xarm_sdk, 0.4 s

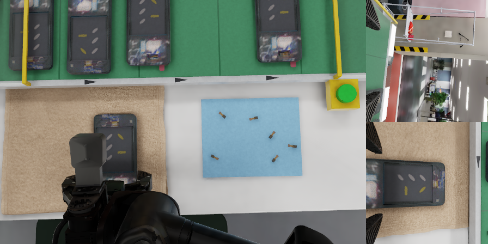R 340 -45 28, 35 1 -94, 1 -100 -1, 94. L 497 362 165, 100 9 -4, 9 -99 8, 95. Camera 341 -201 840, 12 2 -99, -2 -100 -3
right.set_servo_cartesian([340.3, -45.4, 28.3, -179.3, -20.2, 0.2])
right.set_gripper_position(842)
left.set_servo_cartesian([496.7, 361.5, 164.8, 116.2, -85.2, 69.0])
left.set_gripper_position(850)

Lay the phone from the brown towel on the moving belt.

right.set_servo_cartesian([346.1, -45.8, 9.0, -179.7, -20.0, 0.3])
right.set_gripper_position(630)
